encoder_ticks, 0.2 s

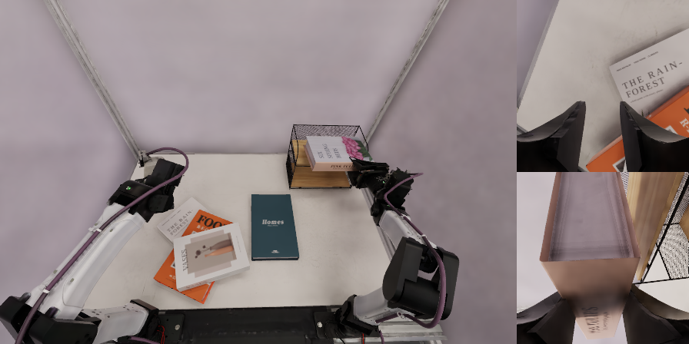R joints -22 90 54 28 -31 89, 466 -372 253, 98 15 -11, -12 3 -99, 39. L joints -22 77 80 -62 -42 -27, 297 301 245, 57 50 -66, 43 -86 -28, 36. Camera -68 1 836, 64 -4 -77, -2 -100 3
1794,3073,2663,2366,1694,3055,39,1801,2926,2963,1342,1568,1737,36

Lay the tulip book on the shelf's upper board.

1820,3154,2663,2491,1744,3062,34,1801,2926,2963,1342,1568,1737,36
